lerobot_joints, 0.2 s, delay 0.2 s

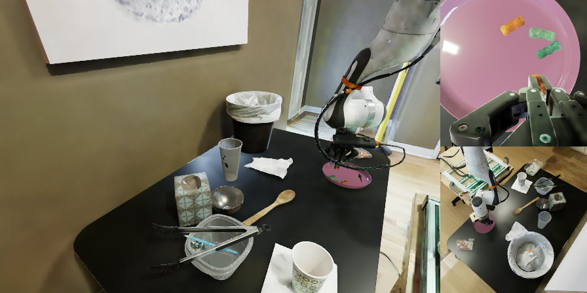R joints -31 31 -7 -135 18 167 9, 373 -329 46, 2 -1 -100, 90 43 1, 8. Camera 224 581 567, 60 -65 -47, -75 -66 -3
{"j1.pos": -31.4, "j2.pos": 31.2, "j3.pos": -7.4, "j4.pos": -134.7, "j5.pos": 17.8, "j6.pos": 166.8, "j7.pos": 8.9, "grip.pos": 9}

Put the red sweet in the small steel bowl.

{"j1.pos": -29.5, "j2.pos": 28.4, "j3.pos": -9.6, "j4.pos": -136.1, "j5.pos": 16.6, "j6.pos": 164.2, "j7.pos": 10.1, "grip.pos": 8}
